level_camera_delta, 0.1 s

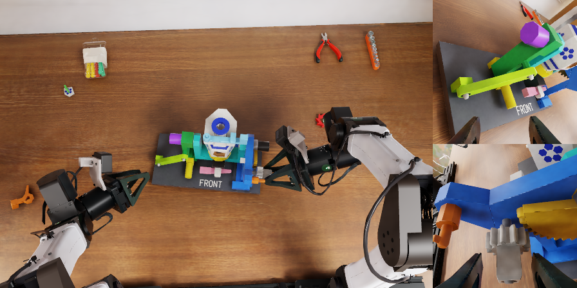R 125 780 231, -88 44 -15, 10 50 86, 39. L -169 804 234, 72 33 62, 63 -68 -37, 38. Camera 906, 1 93 36, 100 -1 0

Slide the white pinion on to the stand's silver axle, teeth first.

R500500500500500500463 L500500500500500500501
